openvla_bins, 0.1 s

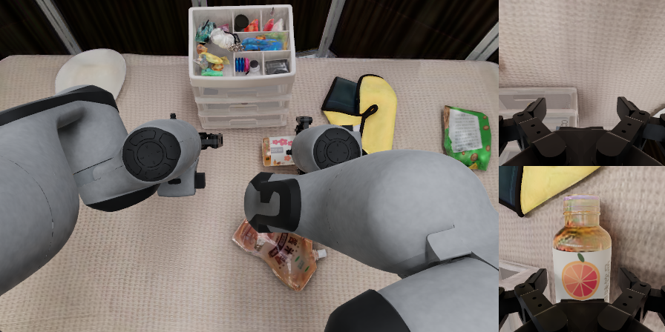R 118 -37 866, -3 -5 100, 6 100 5, 85. L -128 -56 793, -1 -13 99, -100 3 -1, 85. Camera 834, 0 -36 -93

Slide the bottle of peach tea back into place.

128 129 119 128 128 128 255 128 128 128 128 128 128 254
